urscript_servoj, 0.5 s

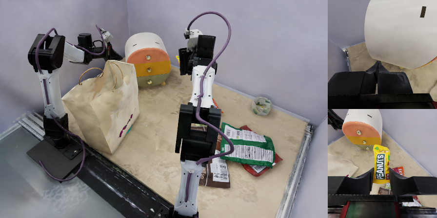R joints 25 110 106 -24 -22 -11, 475 -16 279, 58 69 -44, 76 -65 -1, 46. L joints 27 112 66 30 52 13, 507 415 147, 88 -44 -19, -45 -89 0, 0. Camera -184 -364 819, 56 39 -73, 58 -82 0
servoj([0.4385, 1.9156, 1.8526, -0.4168, -0.3862, -0.1876]) # right
rq_move(123) # right
servoj([0.4647, 1.9633, 1.1495, 0.5276, 0.9050, 0.2316]) # left
rq_move(255) # left

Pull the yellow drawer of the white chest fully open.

rq_move(152) # right
servoj([0.4334, 2.1365, 1.3567, 0.4952, 0.9399, 0.2149]) # left
